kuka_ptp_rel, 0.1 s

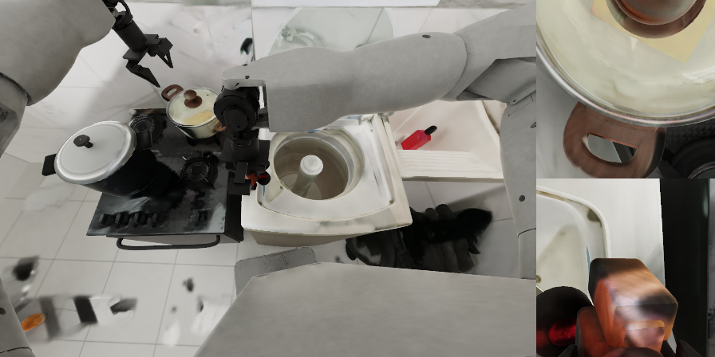R joints -91 -29 94 118 -4 -14 85, 385 54 149, -8 2 -100, 26 96 0, 45. L joints 92 37 -94 -51 12 -17 85, 788 288 174, 1 -19 -98, -86 51 -11, 88. Torso joints -357. Base. Head -12 66. Camera 173 45 555, 41 -8 -91, -18 -98 1

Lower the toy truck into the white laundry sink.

R: PTP_REL {A1 0.00, A2 -1.54, A3 -0.06, A4 0.54, A5 -0.04, A6 -0.73, A7 -0.20}
R: GRIP(35.1)
L: PTP_REL {A1 0.06, A2 -0.24, A3 -0.10, A4 0.39, A5 -0.57, A6 -1.11, A7 -0.37}
L: GRIP(89.4)
